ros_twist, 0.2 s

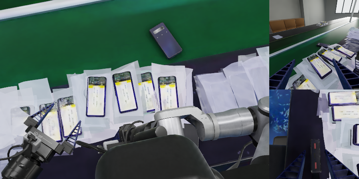R 176 43 119, 0 59 -81, 100 0 0, 49. L 297 164 228, 70 -70 -11, -71 -71 0, 94. Camera 130 -8 1152, 21 -4 -98, -21 -98 0

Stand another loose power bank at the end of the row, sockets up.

right_twist: {linear: {x: 0.000, y: 0.000, z: 0.000}, angular: {x: 0.00, y: 0.00, z: 0.00}}
right_gripper: {position: 0.050}
left_twist: {linear: {x: 0.000, y: 0.000, z: 0.000}, angular: {x: 0.00, y: 0.00, z: 0.00}}
left_gripper: {position: 0.091}
